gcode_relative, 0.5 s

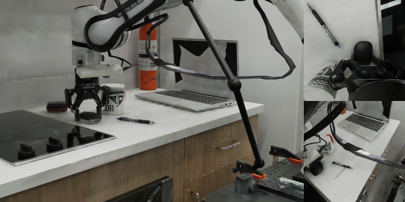R 634 333 9, 0 0 -100, 23 97 0, 67. Camera -412 1067 316, 70 -68 -20, -70 -72 0

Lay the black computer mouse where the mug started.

G91 G1 X-47.1 Y-37.8 Z74.5 A-0.2 B0.0 C2.2 S26.4
